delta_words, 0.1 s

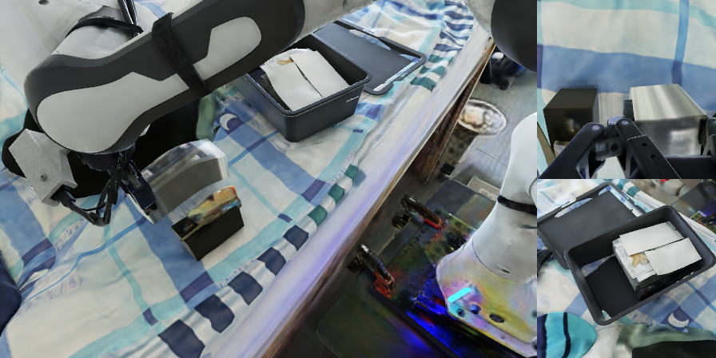R -236 465 352, 5 100 0, -68 3 73, 50. Camera 563, -3 76 64, 100 3 0

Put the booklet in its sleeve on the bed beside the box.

R left 17 down 23 near 3 cw 1 tipleft 3 close 41
